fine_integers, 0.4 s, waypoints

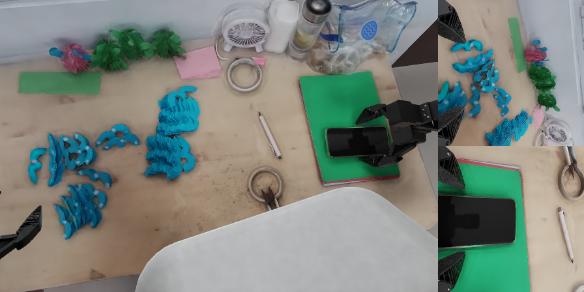R 372 -340 12, -1 50 -87, 100 1 0, 92. L 268 448 139, 75 -31 -59, -39 -92 -1, 92. Camera 151 34 920, 25 -2 -97, -6 -100 0
37169,-33998,1195,-19193,-19354,-5096,9240,26765,44761,13939,25998,-5256,13302,9240

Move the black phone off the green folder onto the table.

37253,-33869,1153,-19214,-19350,-5159,5258,26765,44761,13939,25998,-5256,13302,9240
